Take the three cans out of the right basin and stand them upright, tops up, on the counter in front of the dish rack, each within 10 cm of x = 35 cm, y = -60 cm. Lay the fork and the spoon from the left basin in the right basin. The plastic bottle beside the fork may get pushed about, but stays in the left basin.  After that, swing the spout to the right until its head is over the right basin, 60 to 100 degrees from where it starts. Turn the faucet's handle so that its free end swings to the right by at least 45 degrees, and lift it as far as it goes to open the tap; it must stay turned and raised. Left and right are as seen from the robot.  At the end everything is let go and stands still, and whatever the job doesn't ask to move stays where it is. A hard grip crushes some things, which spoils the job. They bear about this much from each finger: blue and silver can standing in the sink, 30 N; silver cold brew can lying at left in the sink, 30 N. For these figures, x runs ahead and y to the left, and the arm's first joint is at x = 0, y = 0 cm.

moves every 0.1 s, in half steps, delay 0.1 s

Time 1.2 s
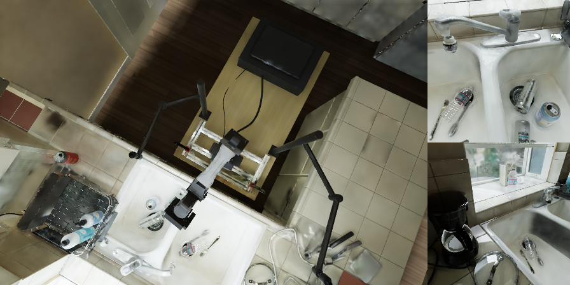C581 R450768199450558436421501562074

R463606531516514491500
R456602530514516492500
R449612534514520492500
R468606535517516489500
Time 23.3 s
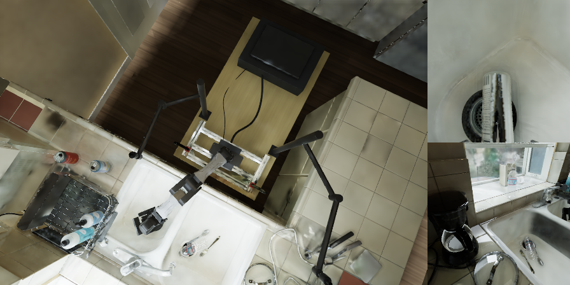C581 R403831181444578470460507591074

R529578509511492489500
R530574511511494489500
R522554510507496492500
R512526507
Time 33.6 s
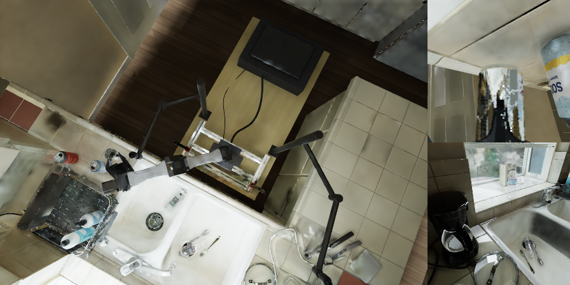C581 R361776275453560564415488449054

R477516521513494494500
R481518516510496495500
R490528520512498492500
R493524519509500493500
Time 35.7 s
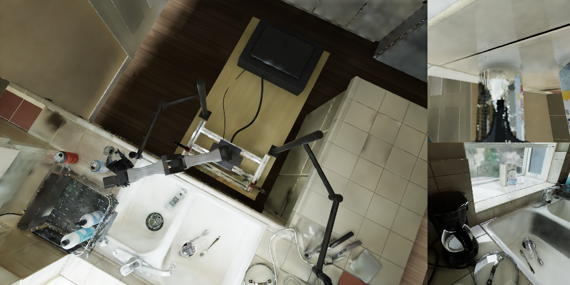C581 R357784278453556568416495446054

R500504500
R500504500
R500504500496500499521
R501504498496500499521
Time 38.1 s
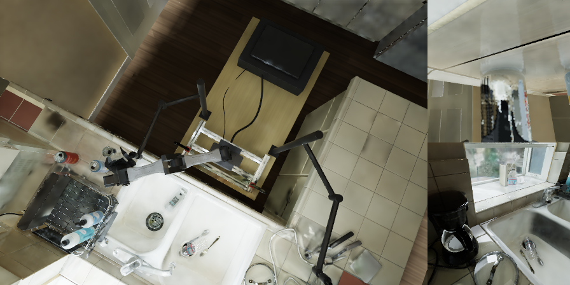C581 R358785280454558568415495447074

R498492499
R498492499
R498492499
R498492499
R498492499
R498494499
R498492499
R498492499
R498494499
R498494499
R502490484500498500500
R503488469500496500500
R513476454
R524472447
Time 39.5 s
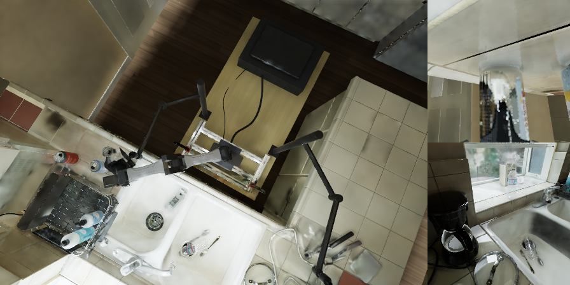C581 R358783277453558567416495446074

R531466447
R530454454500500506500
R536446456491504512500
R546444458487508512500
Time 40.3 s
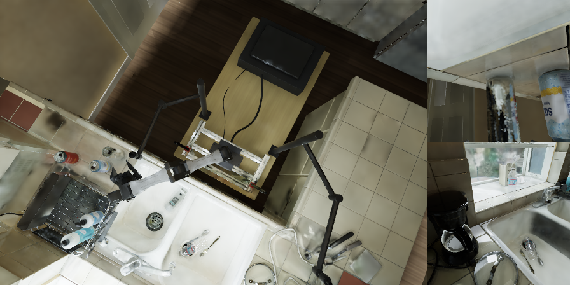C581 R371781260456566561414489450074

R553526473462522505500
R556530470461522502500
R562530466458524503500
R551516472467520502500
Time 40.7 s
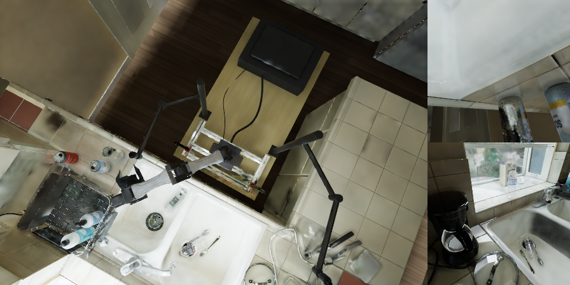C581 R379789256463576553409482463074

R550516464463522503500
R555520457459524501500
R565530454453528499500
R569536449449530498500
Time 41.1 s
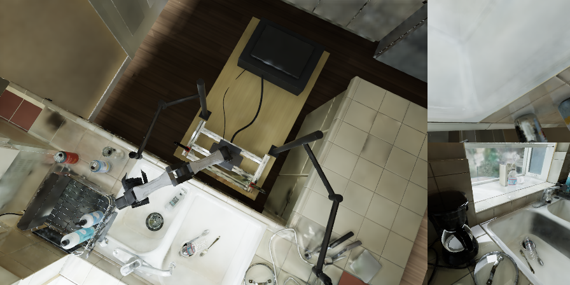C581 R387794251468585543406477477074

R567538447449530498500
R569540449450532496500
R568540451451532494500
R568540451452534492500
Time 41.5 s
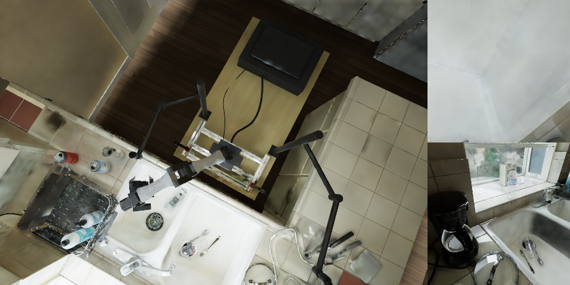C581 R395803243475593526403475497074

R569542454452534490500
R569542454452534490500
R569540454453534489500
R570538452454534487500
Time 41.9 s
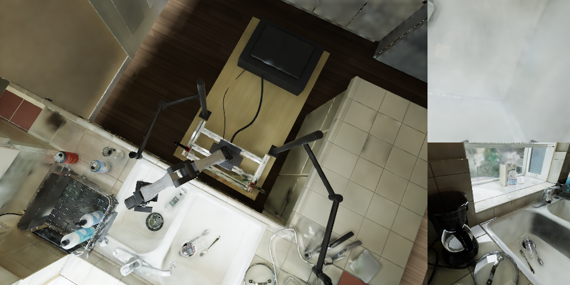C581 R404813237481598508404480518074

R570538452454534485500
R570538452454534485500
R570538452455534483500
R570536452456534481500
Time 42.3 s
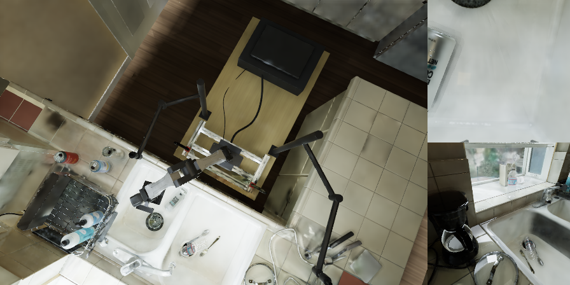C581 R412822231486599490407491536074

R569536454456534481500
R569534454456534481500
R568530455457534479500
R566526457457534477500
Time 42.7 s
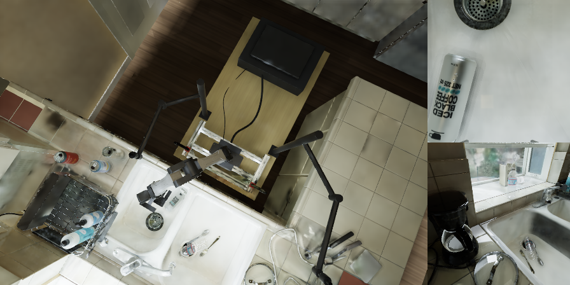C581 R420831224489595471414506551074

R550510470468526482500
R546506475472524483500
R537504476473522486500
R538506478475520486500
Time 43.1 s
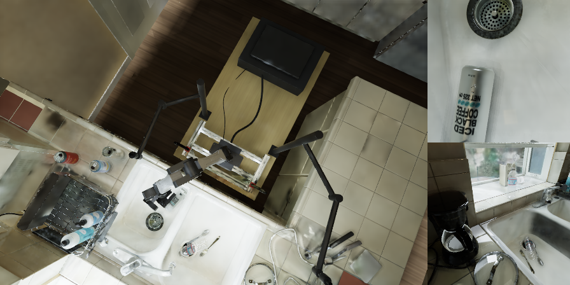C581 R426836218491590457422520559074

R535500486482516487500
R532500489483514487500
R527500491485512490500
R526500493486512491500
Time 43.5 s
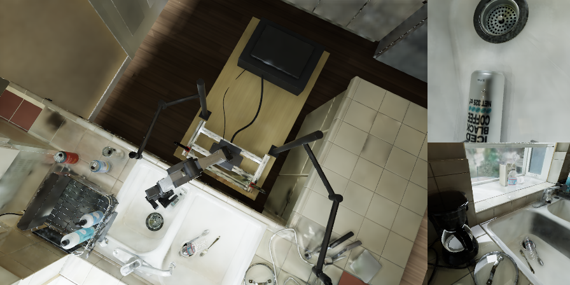C581 R429838216492587451426528561074

R527502495489512489500
R527502497491510490500
R525502497488510491500
R527506497488510491500
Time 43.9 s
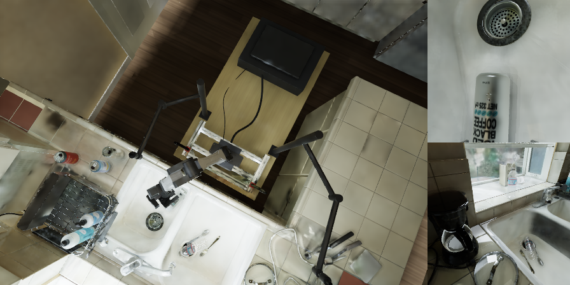C581 R431839214491583445430533563074

R525504501493508491500
R524502505497506490500
R519500507498504493500
R516500508500502494500
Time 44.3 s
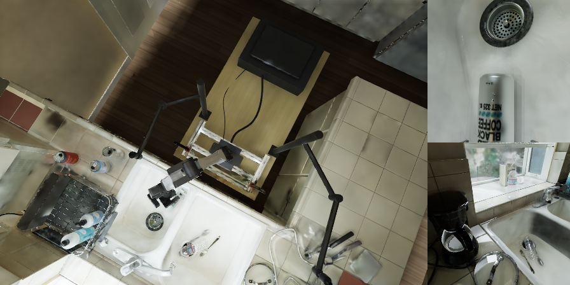C581 R432839213491582443432536564074

R516502508
R514500508
R512500507
R507498505
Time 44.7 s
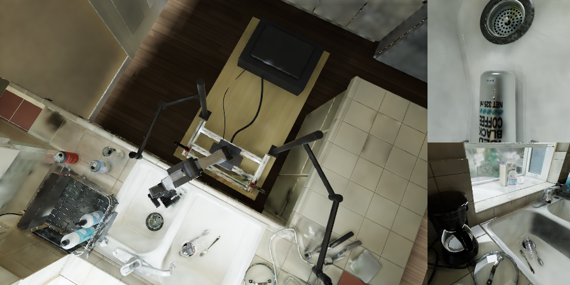C581 R434840213492582444433538564074

R501496503
R499494502
R499494502
R497494501
R497494501
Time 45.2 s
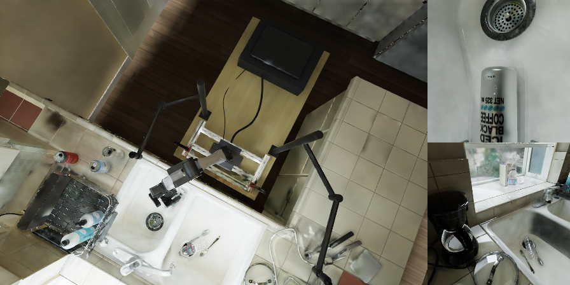C581 R435840214493582444433538564074

R497496501
hold
hold
hold
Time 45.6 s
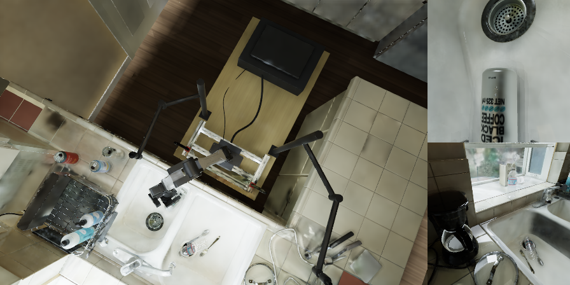C581 R434839214492582443433538564074

R497514490498502499500
R497528480
R496540471
R497554469
R504554474
R504550474
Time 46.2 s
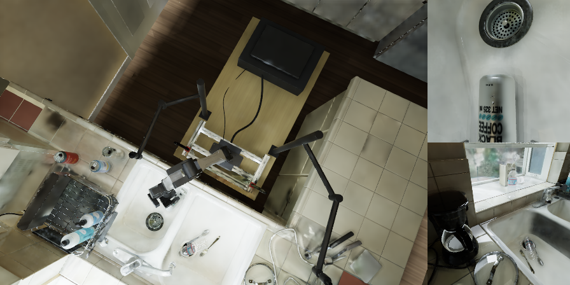C581 R433842211491581442435539565074

R498544471
R492544471
R494542476
R497542480
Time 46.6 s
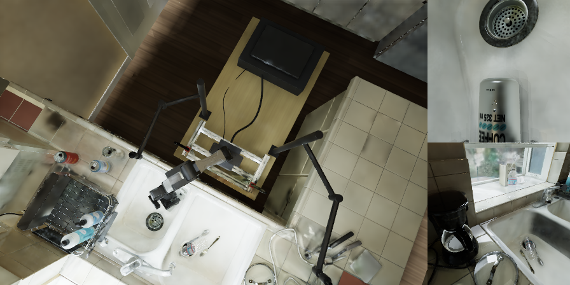C581 R433845208492581442435540564074

R497542480
R497544480
R497544480
R498542484
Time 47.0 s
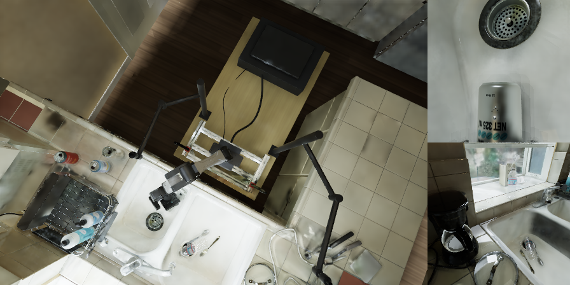C581 R433847207492581442435540564074

R499536487
R498532489
R497530490
R497530490
R499530491
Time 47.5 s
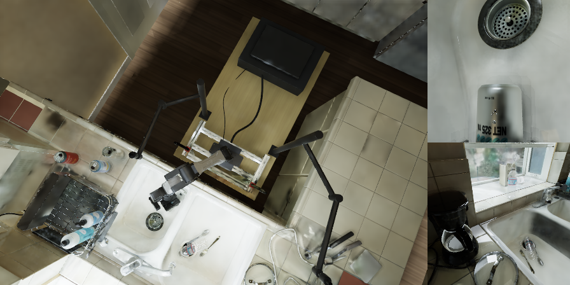C581 R432848206492581442435540564074

R504526495
R503516497
R499508497
R499508497500498500495
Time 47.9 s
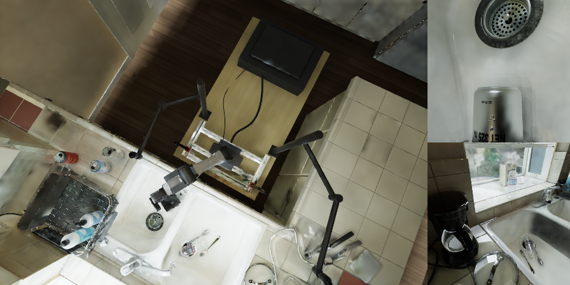C581 R433851205492582443435539565074

R501508498499498502495
R503506499500498500490
R504504500500498500490
R504504500500498500490
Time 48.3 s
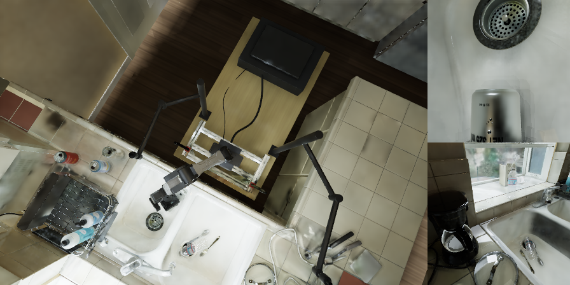C581 R432851205491582443435539565056

R502502501500498500490
R503502503500498500495
R501502503500498500490
R501502503500498500495
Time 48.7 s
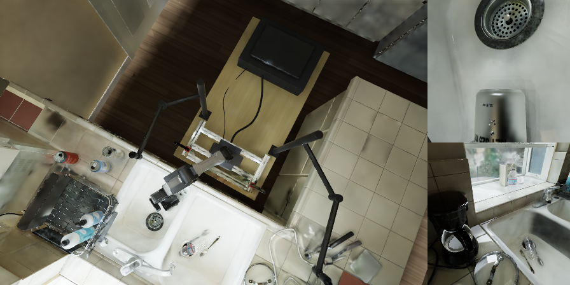C581 R432851205492581443435539565054

R501502503500498500495
R500502504500500500495
R500502504500500500505
R500502504
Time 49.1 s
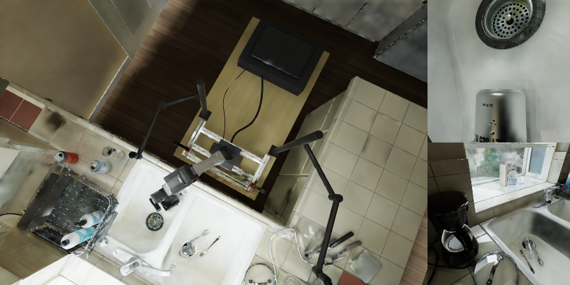C581 R432851204492581442434539564054

R500502504
R500502504
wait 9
R504502501
hold
R503482503
R501462503
R494426504504498501500
R484388502505498504500
R445372503513490518500
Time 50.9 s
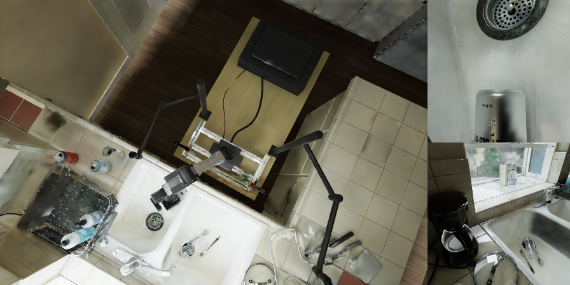C581 R436850207496584446435539565054

R410368500517482528500
R406394488509484531500
R400400494512480537500
R408402510520476531500
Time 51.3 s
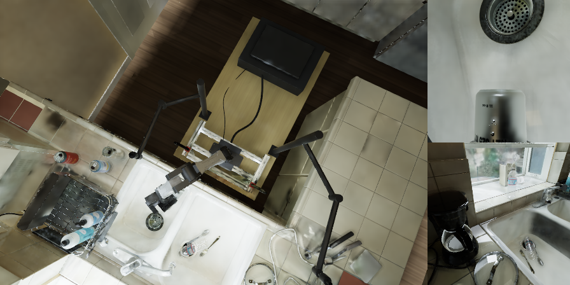C581 R430839210499590457427529562054

R404394515526470533500
R394392513526468538500
R407400518529468537500
R419410523532468534500
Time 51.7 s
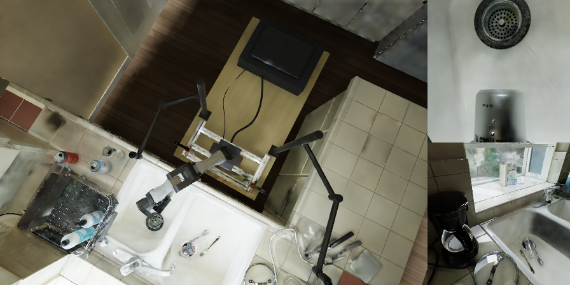C581 R420826213495596471415511552054

R428418526535468531500
R432422527536468529500
R435424529539468528500
R440422528539468528500
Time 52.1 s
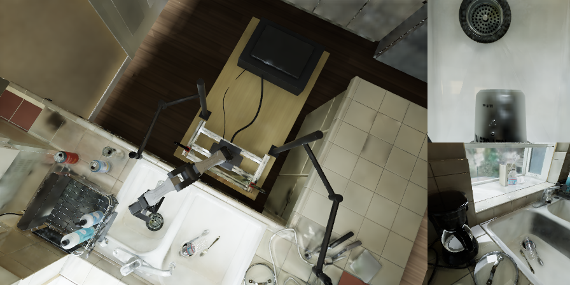C581 R412817219489598486408496540054

R440418533539468528500
R440412539539468526500
R440410546540468524500
R439410547541468522500
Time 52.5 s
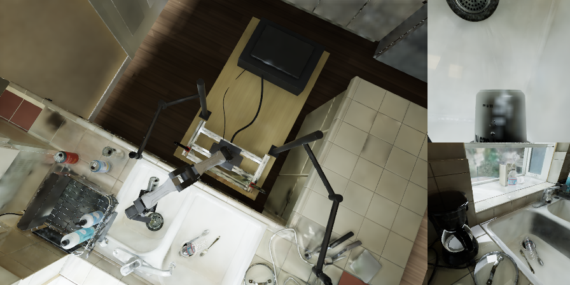C581 R405808225481598504404481521054

R441412554543468521500
R442412557544470519500
R441412559545470517500
R440414561545472517500
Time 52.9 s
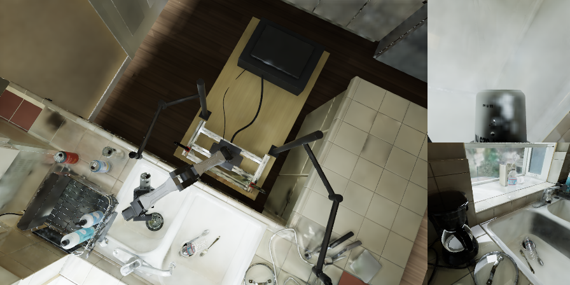C581 R398798232473594521404472498054

R437416564547472516500
R439420565548474514500
R434424561549474512500
R431428557549474512500
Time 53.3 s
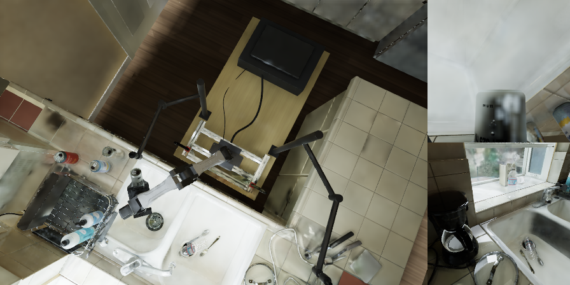C581 R389789241462584538408471473054

R423432556549474512500
R415436553549476512500
R412442552550476510500
R412448552550478510500
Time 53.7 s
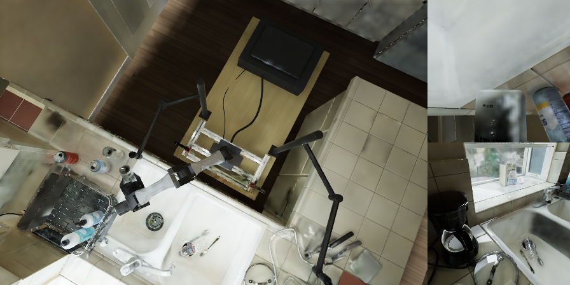C581 R376785249452571551415475454054

R436454540538484506500
R439466541538486502500
R438472539535488503500
R442476536531490503500
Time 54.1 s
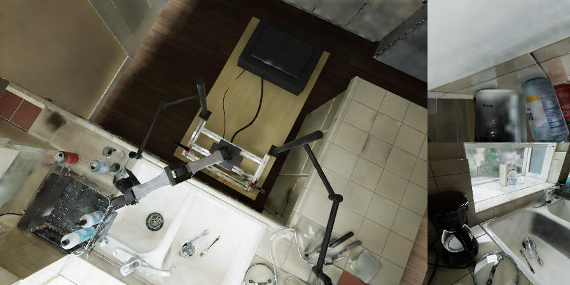C581 R366784255445560559420484442054

R457490533525494501500
R470494523518496503500
R479496516512498502500
R489502513510500502500
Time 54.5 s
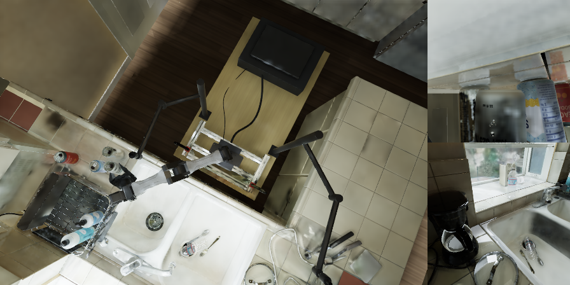C581 R359786258443553563422490438054

R494512511506500500500
R498514512
R500514511
R500512511
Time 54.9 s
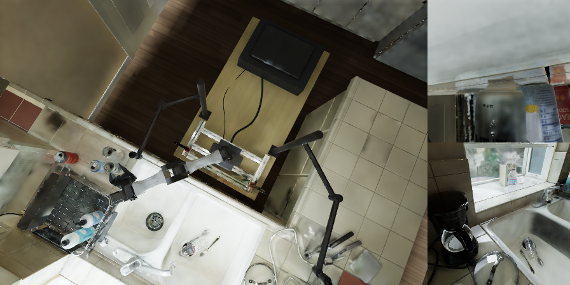C581 R359789258442551564423491437054

R500512511
R500510511
R498504510
R499504508
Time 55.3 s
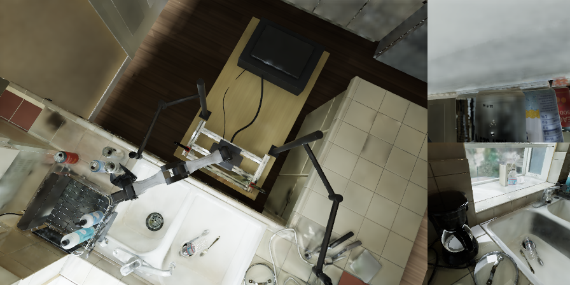C581 R359790258442550564423491437054

R499504508
R499504508
R499504508
R499504508
R499504508
R498504506
